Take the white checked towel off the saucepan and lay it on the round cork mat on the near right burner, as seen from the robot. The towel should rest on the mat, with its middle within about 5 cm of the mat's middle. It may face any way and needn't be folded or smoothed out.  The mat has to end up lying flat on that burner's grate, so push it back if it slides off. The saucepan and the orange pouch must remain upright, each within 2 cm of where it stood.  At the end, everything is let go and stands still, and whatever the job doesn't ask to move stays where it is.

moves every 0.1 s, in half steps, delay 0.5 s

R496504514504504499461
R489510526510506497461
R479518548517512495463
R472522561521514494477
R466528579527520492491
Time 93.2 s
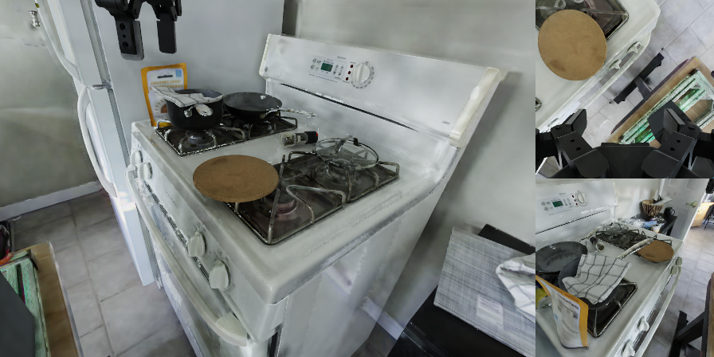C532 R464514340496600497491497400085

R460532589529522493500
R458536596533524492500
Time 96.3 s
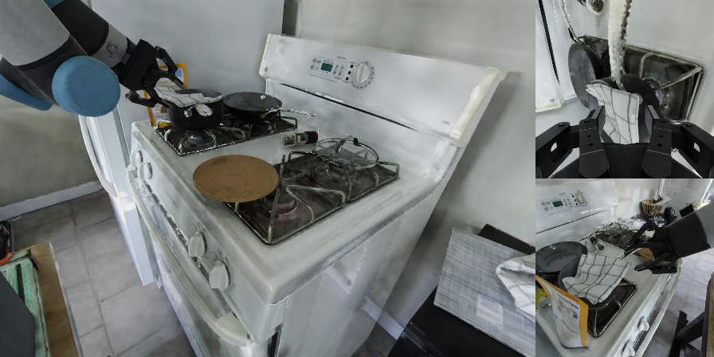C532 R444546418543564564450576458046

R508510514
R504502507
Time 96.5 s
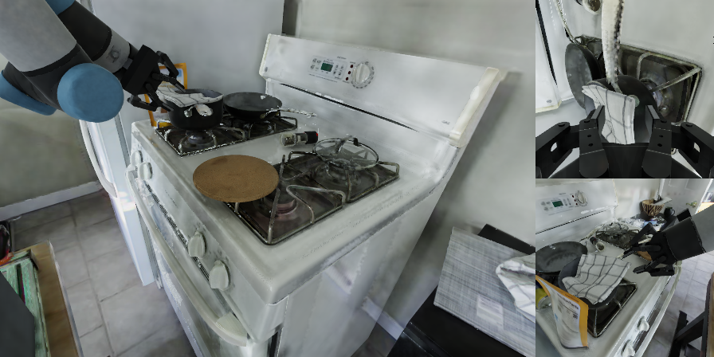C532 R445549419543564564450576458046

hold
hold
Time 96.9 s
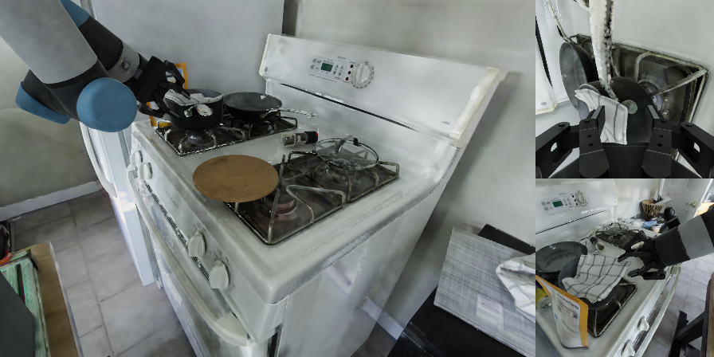C532 R447554422543564564450575457046

R501496502502500499460
R500502500500500500470
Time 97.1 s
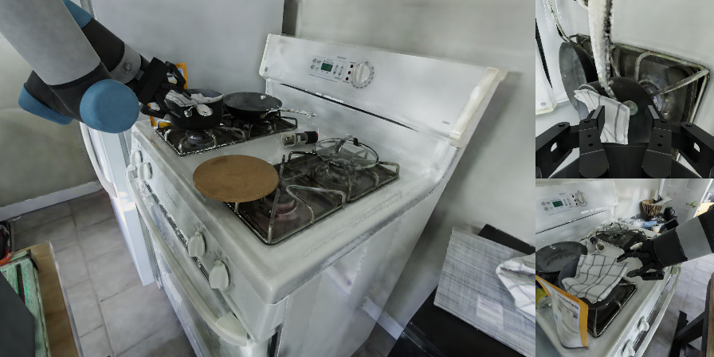C532 R447554423543564564450575457046

R499504498498500501480
R499504496497500503485
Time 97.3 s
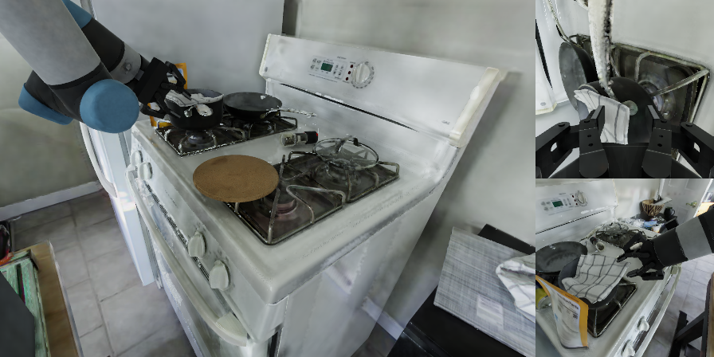C532 R447554423543564564450576458045

R497508497497498503487
R497508497497498503487
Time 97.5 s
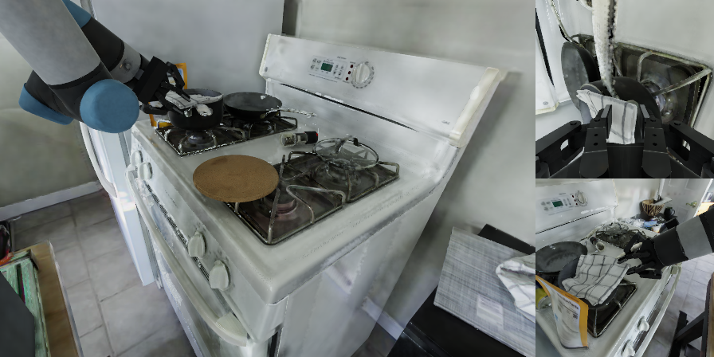C532 R447553423543563564451576458025

R499506496498500501487
R499506496
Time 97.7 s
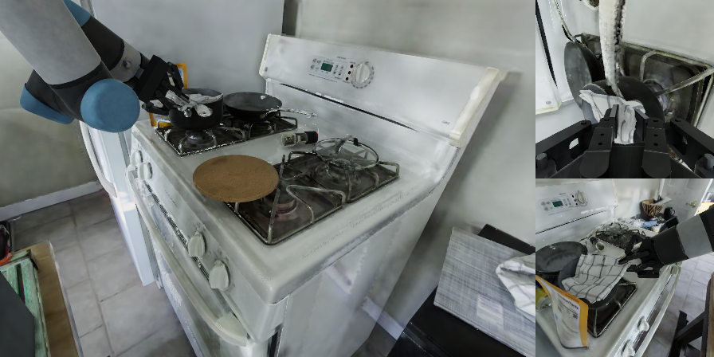C532 R448552424544562565451577459014

R499506496
R497506497
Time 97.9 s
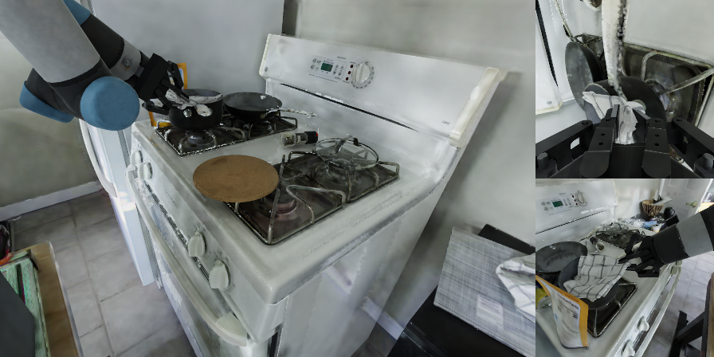C532 R448552423543563565451577459013

R497506497
R497506497
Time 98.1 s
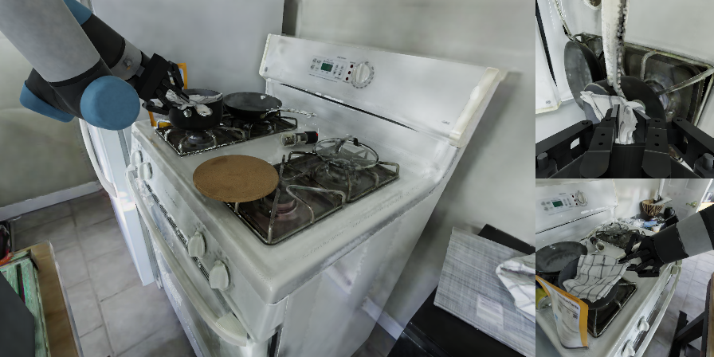C532 R448552423543563565451576458013

R499506496
R499506496
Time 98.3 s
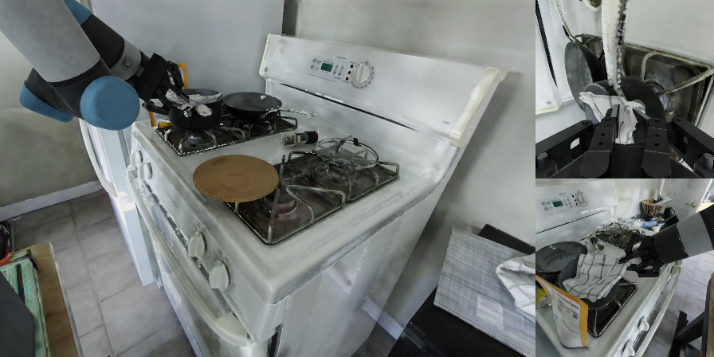C532 R448552423543563565451577459013

R497506497
R497506497
R497506497
R499506496
R499506496
R497506497
R497506497
R497506497
R499506496
R499506496
R499492498
R500476500
R502452501
R504434505
R509410508
R512394511
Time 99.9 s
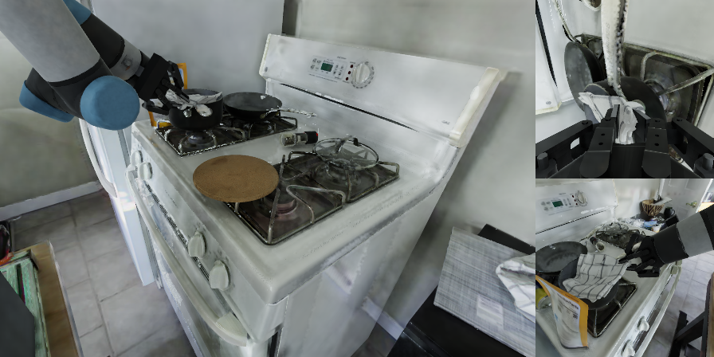C532 R448552423543563564451576459013

R519380513
R522376516
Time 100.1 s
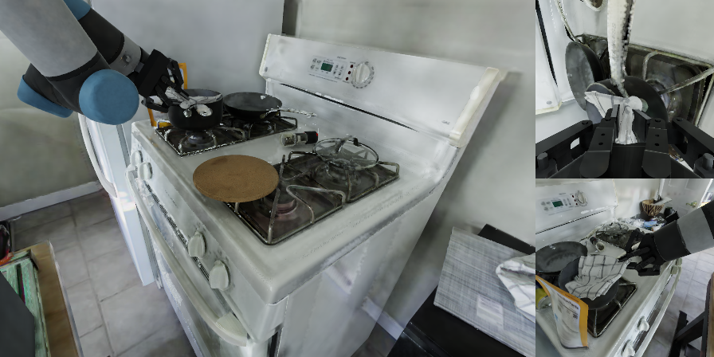C532 R448549423543564564450576458013

R527374519
R529374518
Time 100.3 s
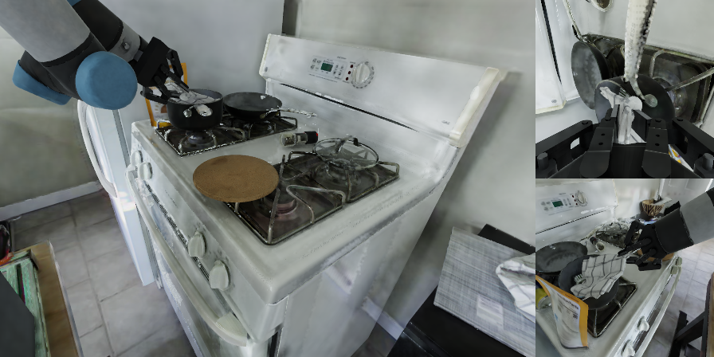C532 R448543424543564564450576458013

R545382503
R559390488500504500490
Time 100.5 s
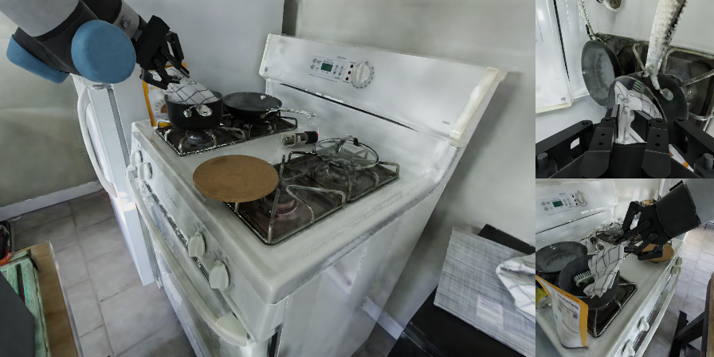C532 R449534425543564564450576458013

R579424457500510500490
R587450436500514500490
